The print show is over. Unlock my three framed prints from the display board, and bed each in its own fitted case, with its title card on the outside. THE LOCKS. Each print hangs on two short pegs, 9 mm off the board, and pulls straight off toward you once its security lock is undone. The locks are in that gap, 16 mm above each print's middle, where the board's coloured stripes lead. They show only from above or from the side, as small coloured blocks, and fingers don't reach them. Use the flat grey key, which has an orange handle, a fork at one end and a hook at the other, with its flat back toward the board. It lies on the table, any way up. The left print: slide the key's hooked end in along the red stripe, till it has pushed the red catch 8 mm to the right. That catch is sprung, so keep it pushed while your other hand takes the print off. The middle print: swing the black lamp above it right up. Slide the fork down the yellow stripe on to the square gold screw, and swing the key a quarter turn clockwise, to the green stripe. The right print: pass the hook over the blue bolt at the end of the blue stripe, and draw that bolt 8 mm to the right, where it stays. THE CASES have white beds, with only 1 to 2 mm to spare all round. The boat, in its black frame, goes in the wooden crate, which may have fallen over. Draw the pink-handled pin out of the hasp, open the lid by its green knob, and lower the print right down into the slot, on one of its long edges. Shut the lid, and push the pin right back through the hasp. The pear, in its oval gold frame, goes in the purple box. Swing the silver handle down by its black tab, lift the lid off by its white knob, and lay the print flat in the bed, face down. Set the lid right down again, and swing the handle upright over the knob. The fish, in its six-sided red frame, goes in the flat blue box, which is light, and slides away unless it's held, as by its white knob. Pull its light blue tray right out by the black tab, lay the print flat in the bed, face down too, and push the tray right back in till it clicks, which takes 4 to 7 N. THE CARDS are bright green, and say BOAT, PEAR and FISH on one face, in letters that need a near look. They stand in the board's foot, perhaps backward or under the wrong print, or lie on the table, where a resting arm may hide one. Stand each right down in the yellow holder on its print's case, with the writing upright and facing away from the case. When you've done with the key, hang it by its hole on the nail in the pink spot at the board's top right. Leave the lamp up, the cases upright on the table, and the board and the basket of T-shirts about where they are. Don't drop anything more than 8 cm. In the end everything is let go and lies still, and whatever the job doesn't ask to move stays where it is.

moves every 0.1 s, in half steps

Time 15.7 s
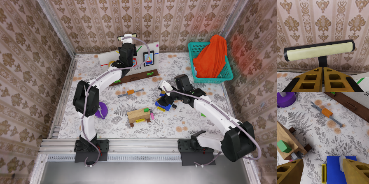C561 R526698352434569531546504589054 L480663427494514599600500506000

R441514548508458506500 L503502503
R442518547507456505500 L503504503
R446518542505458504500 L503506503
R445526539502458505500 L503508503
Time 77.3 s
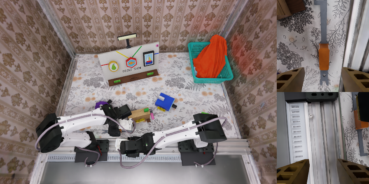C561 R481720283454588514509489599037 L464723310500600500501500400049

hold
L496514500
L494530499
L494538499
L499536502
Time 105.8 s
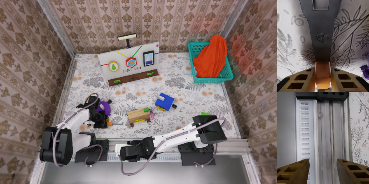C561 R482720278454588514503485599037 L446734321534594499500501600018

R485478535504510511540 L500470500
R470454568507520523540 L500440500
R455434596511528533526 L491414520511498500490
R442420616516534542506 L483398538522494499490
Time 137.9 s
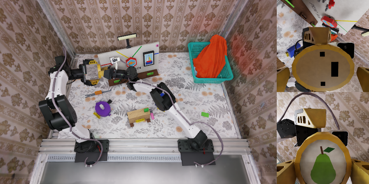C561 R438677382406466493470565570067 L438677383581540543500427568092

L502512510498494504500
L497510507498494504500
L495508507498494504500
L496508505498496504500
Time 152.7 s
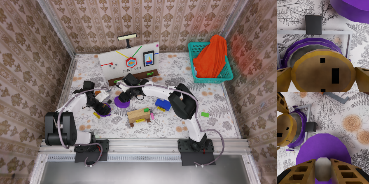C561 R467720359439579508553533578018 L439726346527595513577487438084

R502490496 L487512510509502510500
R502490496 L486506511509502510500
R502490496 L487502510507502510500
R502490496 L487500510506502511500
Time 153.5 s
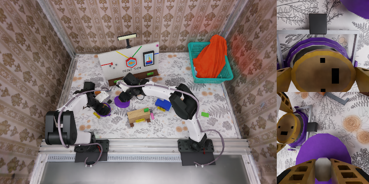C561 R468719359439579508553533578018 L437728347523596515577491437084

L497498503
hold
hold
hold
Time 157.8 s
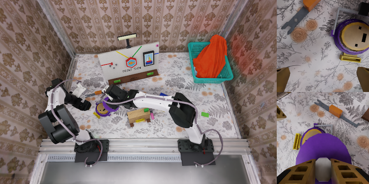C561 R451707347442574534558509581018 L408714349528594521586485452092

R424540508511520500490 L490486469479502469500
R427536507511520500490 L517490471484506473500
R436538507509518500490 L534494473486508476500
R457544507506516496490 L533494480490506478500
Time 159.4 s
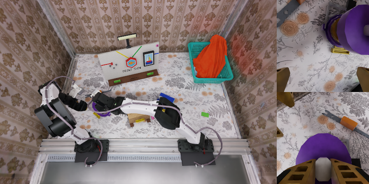C561 R435712346441569542562505579018 L409713345541590513582470452092

R510568513498510495490
R510566513498510495490
R510564513498510495490
R512566512499510493490
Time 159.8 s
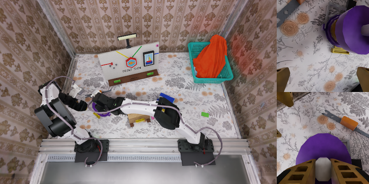C561 R435714346441569542562505578018 L409713345541590513582470452092

R512560512499510493490
R509540509500506496490
R503510508
R499490506
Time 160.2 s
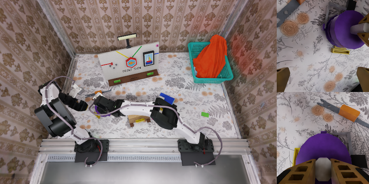C561 R436722346445571544565504576018 L409713345541590513582470452092

R499492502
R500494500
R500494500
R500494500
R500494500
R501494498
R501494498
R501494498
R500492500
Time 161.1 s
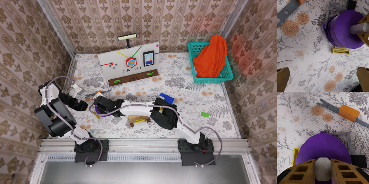C561 R436722347445571544565503576018 L408713345541590513582470452092

R498492499
R497496501500502500490
R497498501
R494500504
R490502507
R489506506
R486508507498502499490
R486514507496502494490
R487522505494502489490
R495532502492502483490
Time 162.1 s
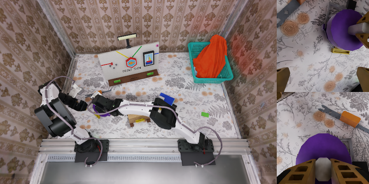C561 R433720348444570544565504576018 L408713345541590513582470452092

R503540499492502479490
R508540497492502479490
R511540496493502482490
R512538497494502484490
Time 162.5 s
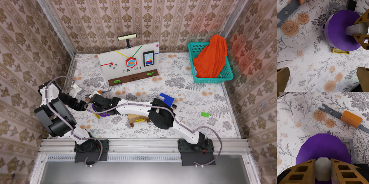C561 R432720348447573543565503576018 L408713345541590513582470452092

R514536498495502487490
R512536499495502487490
R512536499494502489490
R512536497494502489490
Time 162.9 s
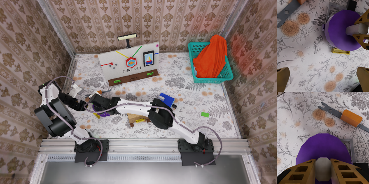C561 R432721348448574543565502576018 L408713346541590513582470452092

R511534496496502489490
R511532494496500489490
R511532496497500492490
R512532497497500492490
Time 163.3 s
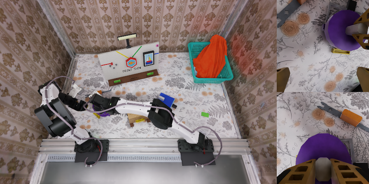C561 R432721348448574543566502575018 L408713345541590513582470452092

R511530496497500492490
R511530496497500492490
R511530496497500492490
R511530496497500492490
R511530496497500492490
R511530496497500492490
R511530496497500492490
R511530494497500492490
R511530494497500492490
R511530496497500492490
R511518496497500492490
R511504496497500492490
R511492496497500492490
R511480496498500495490
R515482496500500500490
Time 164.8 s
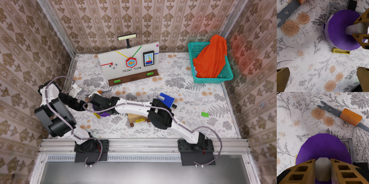C561 R432721348449575543566502575018 L408713345541590513582470452092

R518486493502500505490
R518486493
R521490492503500508490
R523494493502500510490
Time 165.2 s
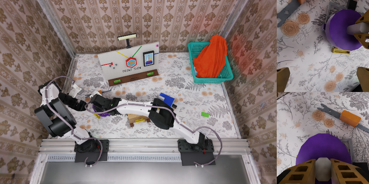C561 R433720348446571544566504575018 L408713345541590513582470452092

R524496491501500507490
R519498491
R517500492
R517502492
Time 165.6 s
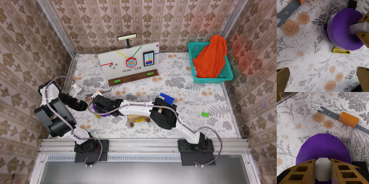C561 R433720348443569545566505575018 L408713345541590513582470452092

R519504491498498495490
R519504491499498493490
R519504491499498493490
R519504491497498492490
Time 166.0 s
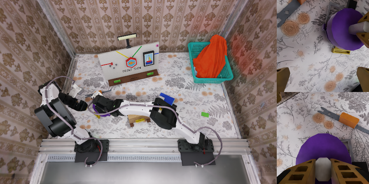C561 R433719348443568546566506575018 L408713345541590513582470452092

R521504492497498492490
R521504492497498492490
R517502490499498493490
R516502489498498495490
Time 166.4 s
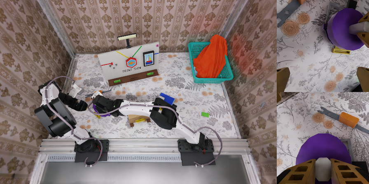C561 R434719348443568546566506575018 L408713345541590513582470452092

R517502492498498495490
R516502494498498495490
R514502493498498495490
R515502491498498495490
R514502493498498495490
R514502493498498495490
R514502493498498495490
R515502491498498495490
R515502491498498495490
R518484488499496493490
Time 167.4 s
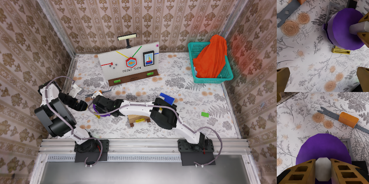C561 R434719348443568546566506575018 L408713345541590513582470452092

R522464486499496493490
R521474487499496493490
R520480489499496493490
R504468495
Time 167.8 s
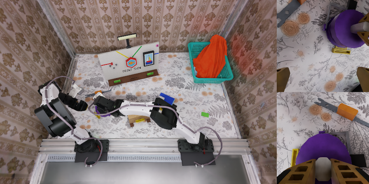C561 R436722347447572545567503574018 L408713345541590513582470452092

R502468495
R504474495
R504480495
R504486495
R502490495
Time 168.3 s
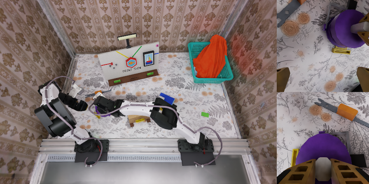C561 R437722347446571545567504575018 L408713345541590513582470452092

R502490495
R502490495
R502490495
R502490495
R502490495
R504490495
R502490495
R502490495
R502490495
R502490495
R503490497
R502490495
R502490495
R502490495
R502490495
R502490495
R502490495
R502490495
R501492494503498503490
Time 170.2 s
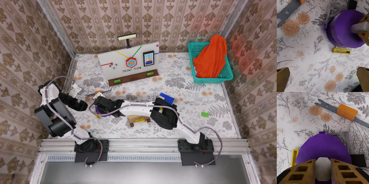C561 R437722347446571545567504575018 L408713345541590513582470452092

R499494493
R496496494
R493498495
R491500496
R488504497
R486506498501498498490
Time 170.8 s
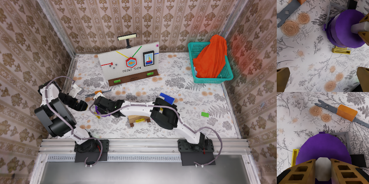C561 R437722347445570545567504574018 L408713345541590513582470452092

R484510497500498496490
R484512497498498490490
R485498500498498490490
R487502499496498489490
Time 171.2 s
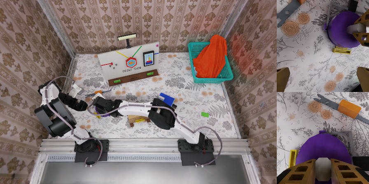C561 R436725347449574544567501574018 L408713345541590513582470452092

R490498498499498493490
R490498498
R491498496
R491496496
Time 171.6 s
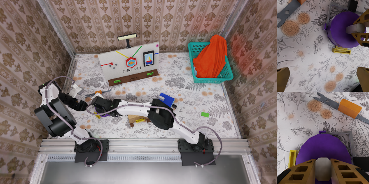C561 R435725347451575544567500574018 L408713345541590513582470452092

R491496496
R491496496
R493498497
R493498497
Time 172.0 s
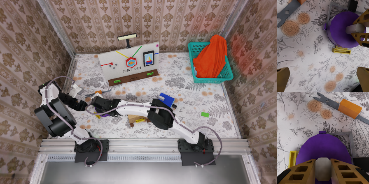C561 R435725347451575544567500574018 L408713345541590513582470452092

R495498496
R495498496
R495498496
R495498496
R495498496
R495498496
R495498496
R495498496
R495498496
R497498497
R496498498
R496498498
R496498498
R496498498
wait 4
R498498499499498502527 L500500500500500500463
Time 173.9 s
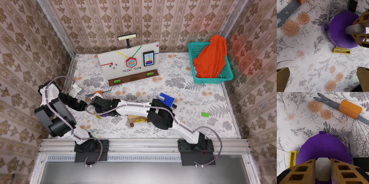C561 R435725347451575544567500574021 L408713345541590513582470452084

R499496497499498502527 L502500501500500500463
R500492500499500502519 L500500500500500500480
R502474510
R514444504502504505500 L520504509494504508500
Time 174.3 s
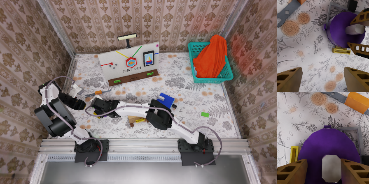C561 R434728345452577541565500576043 L408713345540591513583470452056

R525416493502504505500 L540506518491508516500
R535392485502504505500 L555508524488510523500
R532392486504504506500 L538504519492504518500
R539386480508500517500 L537506521491500525500
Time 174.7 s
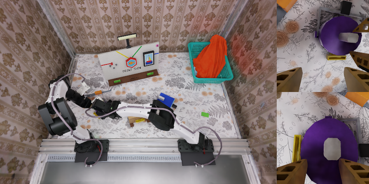C561 R438726341455580539564498577043 L417714348535594504581473447056

R549388474510496526500 L543506526489502530500
R542396479511498529500 L543504526491504529500
R522382479513494539500 L546504529491504531500
R511374474516492549500 L543510532486500536500
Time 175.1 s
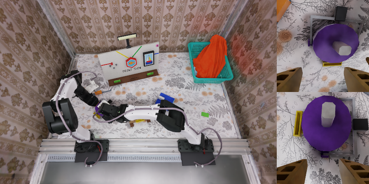C561 R450725333454580537560498580043 L426714352522597498580480444056

R511382481514494543500 L535512529486500531500
R512378477515492546500 L544516528484502532500
R513374475515492550500 L544516524482500536500
R518388479513494545500 L536512518484500532500
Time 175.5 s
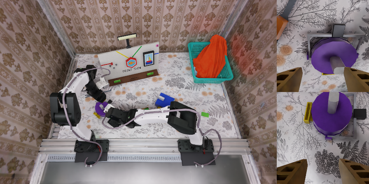C561 R457721326446576536555501583043 L435716358508599493579489440056

R497392497513498541500 L547514512479504532500
R475396513512502538500 L545514507476502535500
R477408518510504533500 L533512504479502532500
R483416519508504527500 L536512498479504532500
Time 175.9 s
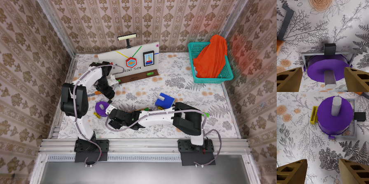C561 R457718324441572535554502584043 L445717363497599487577494437056

R486418518508504526500 L524508491479502532500
R486418518508504526500 L523508497479502532500
R488422517507504525500 L521510492481504529500
R491436516506504520500 L506508485482502525500
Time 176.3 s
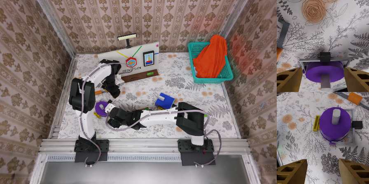C561 R456711324435567537553505585043 L451718366487598483576498435056

R497462512505504513500 L490512478485500520500
R501490507 L483516475486498516500
R506508507 L481522474487500514500
R506510507 L481526474488500512500
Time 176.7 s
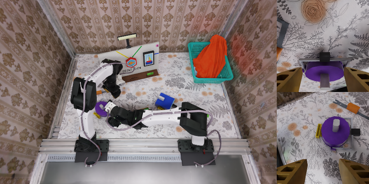C561 R455707325432563537553507585043 L451719366485597481576499435056

R504506506 L479532473488500512500
R504506506 L482534477491500511500
R502506505 L485530485493500510500
R503506503 L489524491496502509500
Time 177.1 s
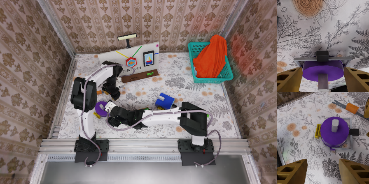C561 R455707325433563538554506584043 L450721363483596478576499435056

R501506503 L490520493497502507500
R502506501 L491518491496502509500
R502506501 L489518491494500508500
R500506500 L491516491494502508500
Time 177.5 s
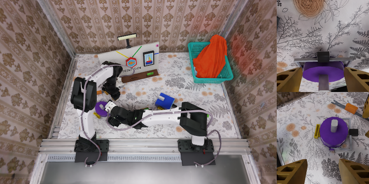C561 R455707325433563539554506584043 L450722363482596478576499435056

R500506500 L491516491495500507500
R500506500 L494512493496500505500
R501506498 L495506496
R501506498
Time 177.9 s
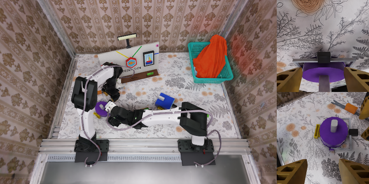C561 R455707326433563539554506584043 L449723362480595476576500435056

R501506498
R501506498
R500506500
R501506498
R501506498 L499512497499500502500
R501506498 L500524496497502501500
R501504498 L499532493
R500506500 L499532493497502503500
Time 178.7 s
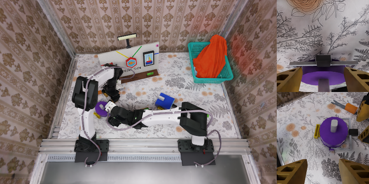C561 R455707326433563539554506584043 L448727361479594475576499435056

R500504500 L500526496
R500504500 L502516501
L503514499
L501516498502504501500
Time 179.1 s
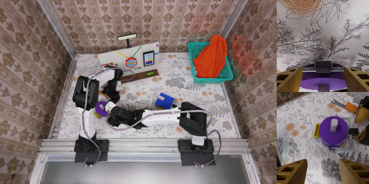C561 R455708326433563539554506584043 L448729361479594474576500435056

L500520496
L502520496499504502500
L503514499
L504508500
